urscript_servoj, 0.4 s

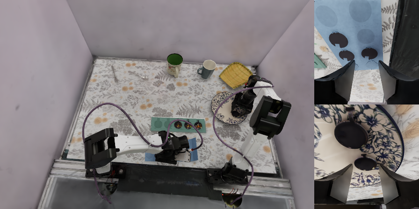R joints -18 123 91 -57 0 7, 357 -414 24, 2 -1 -100, -41 -91 0, 52. L joints -75 99 64 -49 -1 23, 92 28 46, 4 -11 -99, -99 12 -6, 48. Camera -100 44 937, 47 2 -88, 4 -100 0
servoj([-0.3124, 2.1536, 1.5969, -1.0013, -0.0043, 0.1213]) # right
rq_move(114) # right
servoj([-1.3102, 1.7199, 1.1142, -0.8528, -0.0108, 0.3931]) # left
rq_move(124) # left

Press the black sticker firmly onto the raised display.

servoj([-0.3106, 2.1388, 1.6162, -1.0472, -0.0140, 0.1212]) # right
rq_move(115) # right
servoj([-1.3105, 1.7226, 1.1168, -0.8501, -0.0127, 0.3951]) # left
rq_move(120) # left
